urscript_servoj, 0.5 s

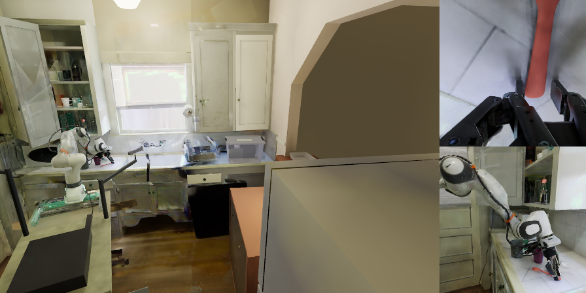R joints 4 48 -28 -97 5 154 52, 672 -301 8, 14 -34 -93, 94 35 1, 36. Camera -2258 -447 1061, 88 -37 -31, -39 -92 0
servoj([0.0698, 0.8361, -0.4922, -1.6905, 0.0897, 2.6911, 0.9049])
rq_move(153)

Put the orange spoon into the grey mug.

servoj([0.0724, 0.8313, -0.4933, -1.6997, 0.0890, 2.6953, 0.9044])
rq_move(246)
